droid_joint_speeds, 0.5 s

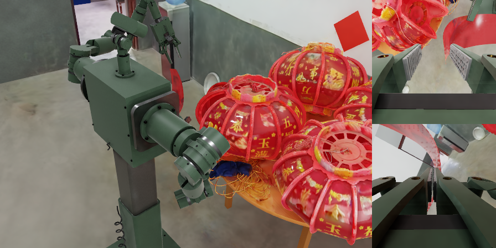R joints 116 -111 25 48 -29 8 -75, 458 252 308, 37 92 -11, 41 -26 -87, 2. L joints -164 -60 -74 92 -59 -134 -114, 544 357 564, 30 -16 -94, -94 11 -32, 49. Torso joints 315. Base. Head 0 34. Camera -478 -974 1298, 53 64 -56, 77 -64 0

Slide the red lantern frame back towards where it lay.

[-0.04, -0.01, 0.01, -0.03, 0.00, 0.06, -0.03, 1.00, -0.04, -0.30, -0.05, -0.09, 0.54, -0.11, 0.44, 0.41, 0.000, -0.001, 0.000, 0.003, 0.00, 0.00]
